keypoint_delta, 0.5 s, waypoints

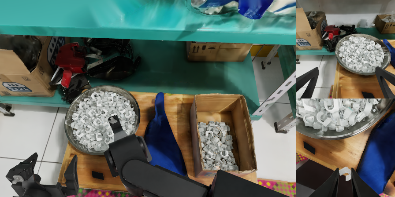R -72 616 129, -8 99 11, 91 3 41, 21. L -251 545 117, 5 38 93, 100 1 -6, 99. Camera 711, -3 89 46, 100 3 0

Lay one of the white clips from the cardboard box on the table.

R468560503520501508490499497 L500500500496500500505500500
